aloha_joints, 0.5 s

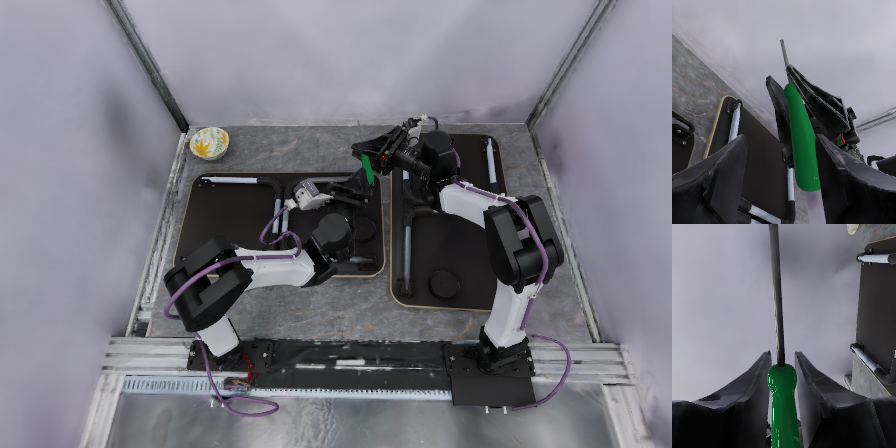R joints 20 111 68 41 -37 90, 445 0 251, 53 85 -1, -3 0 -100, 17. L joints -55 98 47 60 -56 -51, 363 12 245, 100 3 8, -5 -52 85, 51. Camera -134 17 944, 47 4 -88, 2 -100 -3
[-0.956, 1.706, 0.819, 1.048, -0.979, -0.888, 0.58, 0.348, 1.935, 1.191, 0.709, -0.643, 1.565, 0.19]

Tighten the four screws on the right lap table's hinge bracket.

[-0.988, 1.944, 0.995, 1.410, -1.184, -0.468, 0.57, 0.353, 1.933, 1.188, 0.694, -0.666, 1.562, 0.00]
